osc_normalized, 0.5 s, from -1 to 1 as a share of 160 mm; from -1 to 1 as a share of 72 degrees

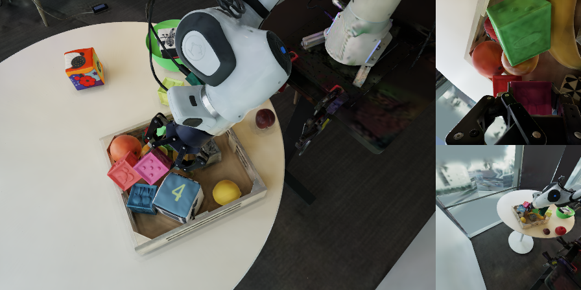R 675 -42 78, 59 -29 -75, -21 84 -49, 51. Camera 747 234 648, -30 -34 -89, -75 66 0

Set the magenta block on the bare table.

[-0.041, -0.203, 0.306, -0.065, 0.110, 0.049, 0.74]
